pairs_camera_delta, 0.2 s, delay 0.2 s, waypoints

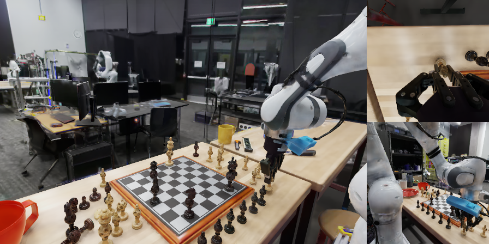R 312 208 724, -5 97 24, -75 12 -65, 21. Camera 420, 4 -97 -25

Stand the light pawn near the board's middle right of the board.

position x=+4 y=+3 z=+12 rotation rx=+0.8 ry=-1.6 rz=-1.3 grip=-21
